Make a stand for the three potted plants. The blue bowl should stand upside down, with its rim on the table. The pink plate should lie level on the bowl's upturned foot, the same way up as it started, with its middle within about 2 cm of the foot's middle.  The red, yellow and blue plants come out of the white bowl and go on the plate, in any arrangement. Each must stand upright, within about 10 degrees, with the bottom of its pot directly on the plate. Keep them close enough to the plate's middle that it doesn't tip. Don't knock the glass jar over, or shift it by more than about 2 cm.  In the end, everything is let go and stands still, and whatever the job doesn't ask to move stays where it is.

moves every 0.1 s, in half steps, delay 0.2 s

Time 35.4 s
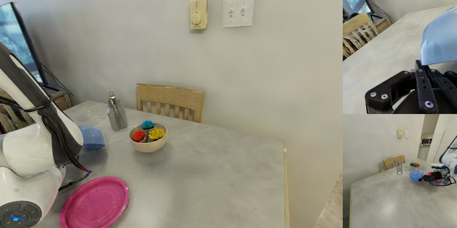C527 R395589373462525589587541526003e397457294

R498496499
hold
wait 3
R498502499500500500514
R498506499500500500510
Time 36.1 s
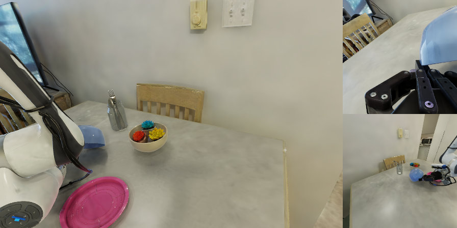C527 R395589373462524589587541526003e397457293

R498508499500500500510
R501510498
R499518497500500496500
R497528497499498491500
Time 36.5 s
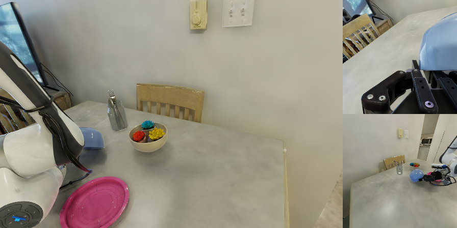C527 R395588373461524589587541527014e397457293

R495544496498496482500
R493560495497494473500
R492570497490492464505
R492576499484490458505
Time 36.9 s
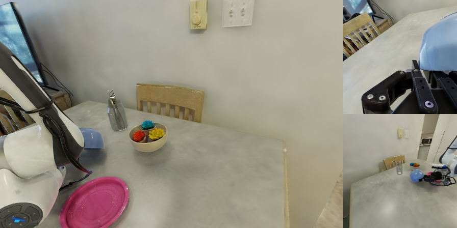C527 R394590372461524589588539528014e397458294

R495568496479492458500
R499556491478494462500
R506536472483496470500
R514518456487500478500
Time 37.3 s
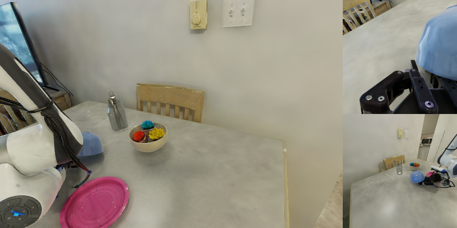C527 R393598371461536585591527531020e395459296

R524506441489502483500
R523498427490504486500
R517492421490502488500
R512488417489500490500
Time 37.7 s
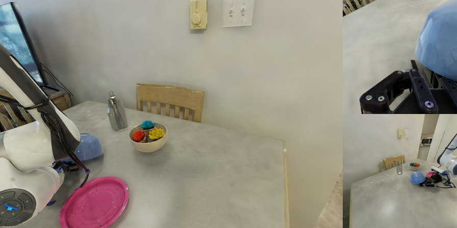C527 R394602367463544582593522530020e393458296

R501470411487498489500
R492452407486498486500
R506426419483498483500
R524404436479496482500
